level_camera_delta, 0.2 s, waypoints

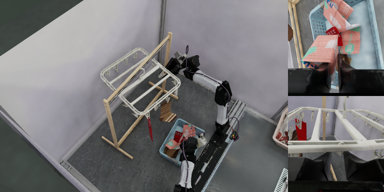R 116 1132 930, -82 -19 -54, -52 -13 84, 29. L 257 1428 606, 18 63 76, 62 53 -59, 11. Camera 1563, 0 83 56, 100 0 0

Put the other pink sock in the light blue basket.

R494492506499502503498 L497516502500503510489
